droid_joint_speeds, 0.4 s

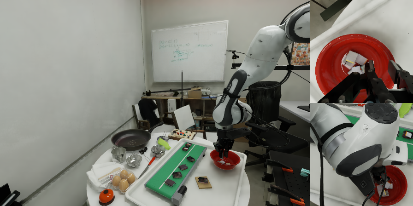R joints 17 25 -25 -142 35 158 -3, 432 -95 97, -5 4 -100, 57 82 1, 30. Camera 331 745 604, 53 -81 -24, -84 -54 -4

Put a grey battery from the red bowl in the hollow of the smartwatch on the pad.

[-0.23, 0.26, 0.09, 0.11, 0.29, 0.03, 0.05, 0.65]
